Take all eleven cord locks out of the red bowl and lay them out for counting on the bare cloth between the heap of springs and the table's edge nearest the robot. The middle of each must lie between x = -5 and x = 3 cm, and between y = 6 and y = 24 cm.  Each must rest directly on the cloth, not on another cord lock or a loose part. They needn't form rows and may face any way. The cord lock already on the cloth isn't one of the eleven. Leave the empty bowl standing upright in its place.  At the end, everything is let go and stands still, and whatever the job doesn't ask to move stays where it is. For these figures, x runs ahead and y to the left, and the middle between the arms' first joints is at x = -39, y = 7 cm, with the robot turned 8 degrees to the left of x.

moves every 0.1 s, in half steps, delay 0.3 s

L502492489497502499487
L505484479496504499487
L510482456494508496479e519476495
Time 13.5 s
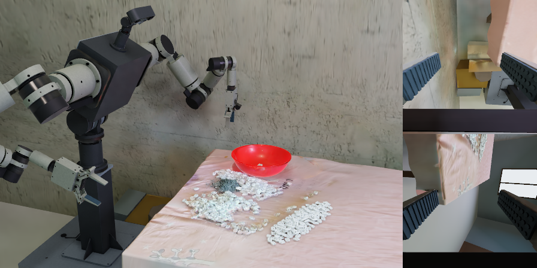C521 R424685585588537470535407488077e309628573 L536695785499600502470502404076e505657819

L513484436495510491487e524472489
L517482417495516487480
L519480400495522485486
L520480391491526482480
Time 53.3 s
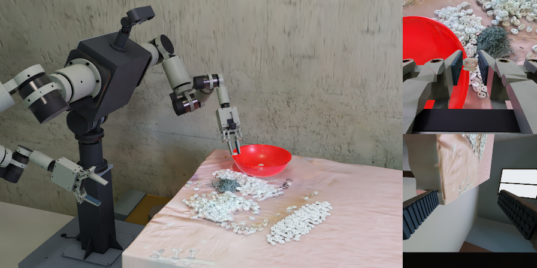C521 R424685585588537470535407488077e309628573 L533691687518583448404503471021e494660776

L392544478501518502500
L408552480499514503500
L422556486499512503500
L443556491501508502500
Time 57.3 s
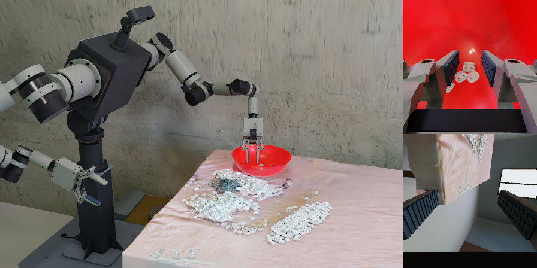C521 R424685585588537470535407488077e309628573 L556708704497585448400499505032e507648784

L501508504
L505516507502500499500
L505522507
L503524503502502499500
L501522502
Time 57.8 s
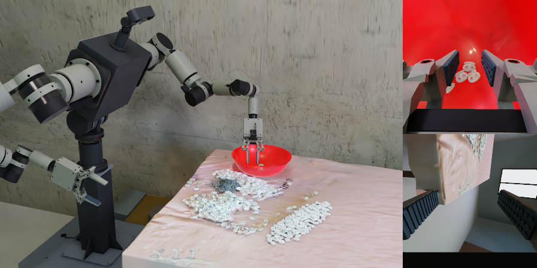C521 R424685585588537470535407488077e309628573 L556709705497585448400499505032e507648784

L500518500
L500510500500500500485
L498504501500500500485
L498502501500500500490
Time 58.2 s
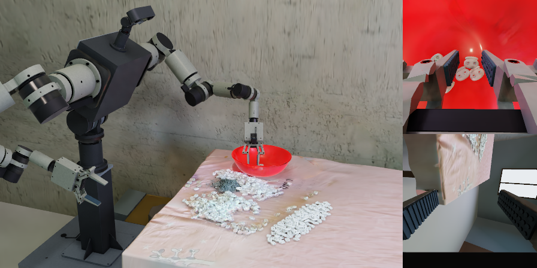C521 R424685585588537470535407488077e309628573 L557713705497586449400500506032e507647784

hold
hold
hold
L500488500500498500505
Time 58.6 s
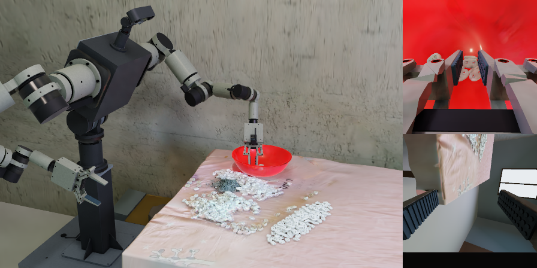C521 R424685585588537470535407488077e309628573 L556714705497586449400500506021e507648784

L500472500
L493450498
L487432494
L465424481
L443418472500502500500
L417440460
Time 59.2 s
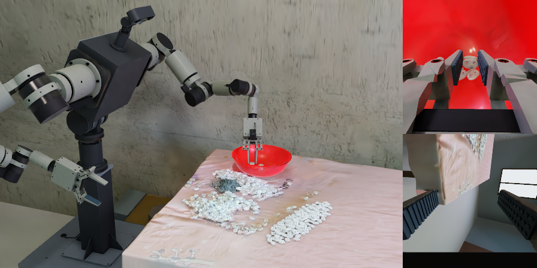C521 R424685585588537470535407488077e309628573 L555707705497586449400500505021e507648784

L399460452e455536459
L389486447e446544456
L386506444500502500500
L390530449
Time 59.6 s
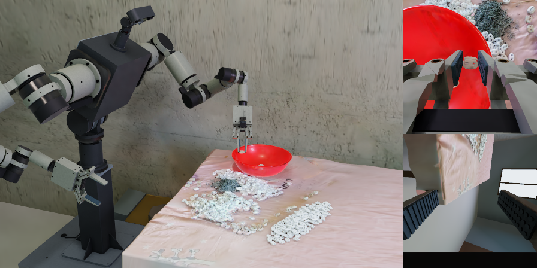C521 R424685585588537470535407488077e309628573 L541692698497586450400500506021e503651781

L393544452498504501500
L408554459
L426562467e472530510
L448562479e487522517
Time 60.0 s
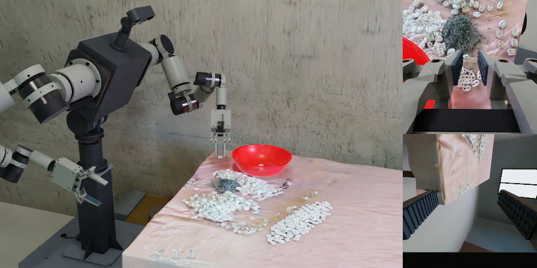C521 R424685585588537470535407488077e309628573 L517695687497586450400500507021e492660774

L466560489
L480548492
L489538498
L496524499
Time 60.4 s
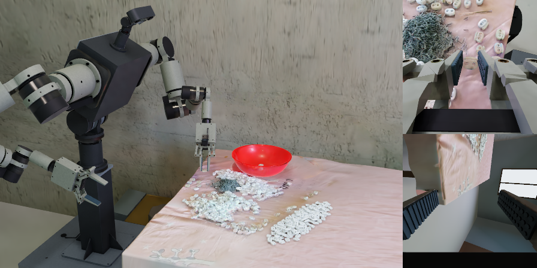C521 R424685585588537470535407488077e309628573 L504707681496586449400500508021e485667775

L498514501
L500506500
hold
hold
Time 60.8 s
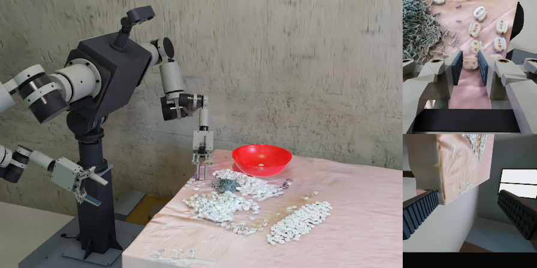C521 R424685585588537470535407488077e309628573 L502714680496586449400500508021e482669776

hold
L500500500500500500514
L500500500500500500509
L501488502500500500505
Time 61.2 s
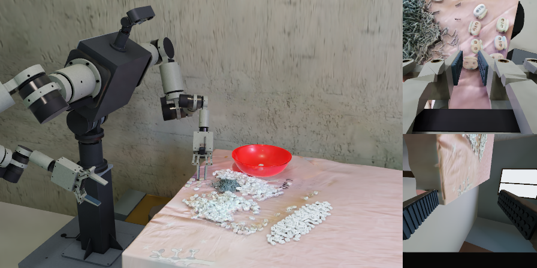C521 R424685585588537470535407488077e309628573 L502715680496586449400500508021e482669776

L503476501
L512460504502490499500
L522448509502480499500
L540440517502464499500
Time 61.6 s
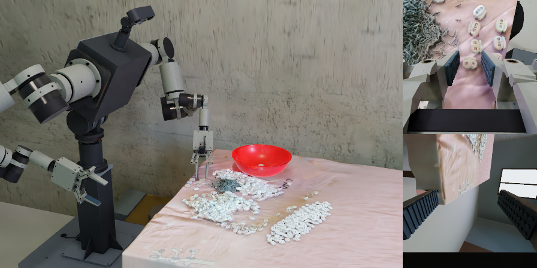C521 R424685585588537470535407488077e309628573 L502713680496586449400500508030e482669775

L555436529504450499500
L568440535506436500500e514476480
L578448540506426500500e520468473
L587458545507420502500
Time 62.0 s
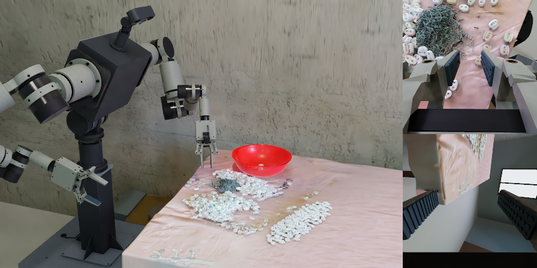C521 R424685585588537470535407488077e309628573 L509702684507587452401501486030e483667772

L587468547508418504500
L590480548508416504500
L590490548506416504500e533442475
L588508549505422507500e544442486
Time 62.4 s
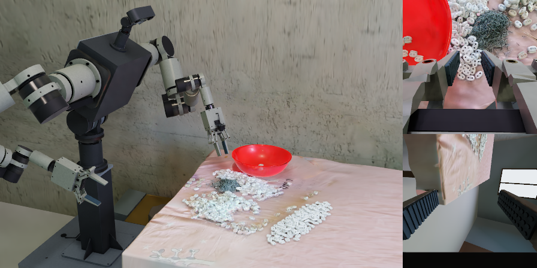C521 R424685585588537470535407488077e309628573 L526692694530590468425502434030e486660766

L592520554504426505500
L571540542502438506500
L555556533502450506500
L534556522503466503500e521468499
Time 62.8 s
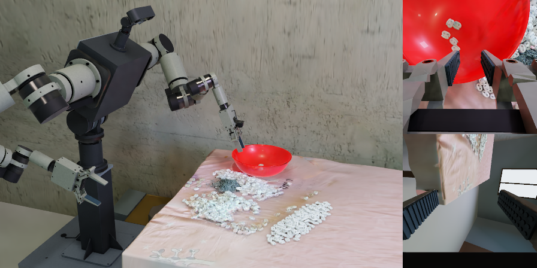C521 R424685585588537470535407488077e309628573 L546693705538592494477504403030e491649760

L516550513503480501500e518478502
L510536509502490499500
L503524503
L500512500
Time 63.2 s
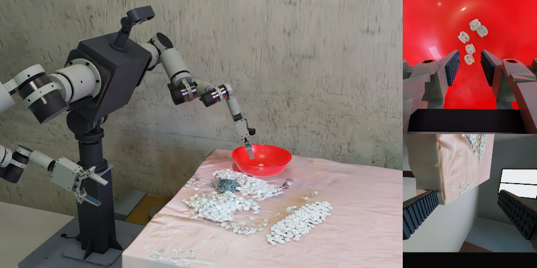C521 R424685585588537470535407488077e309628573 L556704710534594508509505401030e495641758

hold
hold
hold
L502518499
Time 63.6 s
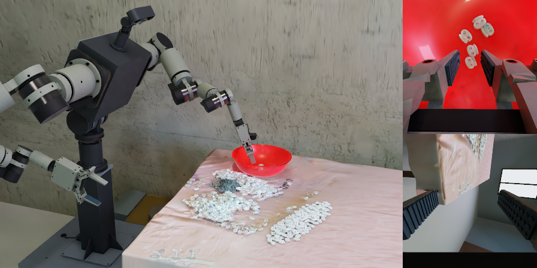C521 R424685585588537470535407488077e309628573 L557708711534593509512505401030e495641758

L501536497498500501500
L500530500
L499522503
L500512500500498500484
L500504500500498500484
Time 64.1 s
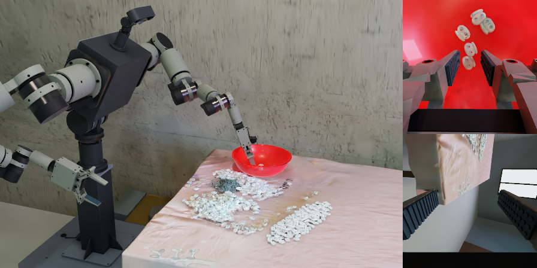C521 R424685585588537470535407488077e309628573 L557713711534594508512505401030e495641758

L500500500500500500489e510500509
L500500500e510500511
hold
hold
